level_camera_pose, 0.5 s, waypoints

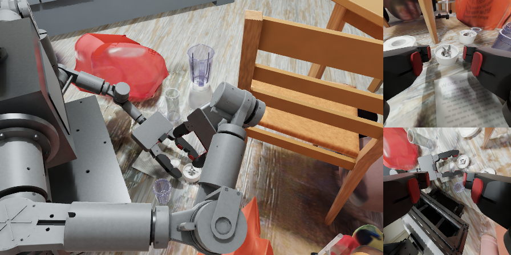R -13 838 627, -34 84 41, 54 53 -65, 106. L -24 1122 730, 70 45 -55, -64 6 -77, 106. Camera 1179, 0 76 65, 100 0 0
R497709407466584541554553435106 L494781432570545445436506423106

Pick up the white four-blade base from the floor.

R496710406466584541554554435106 L496783431570545444436505423106
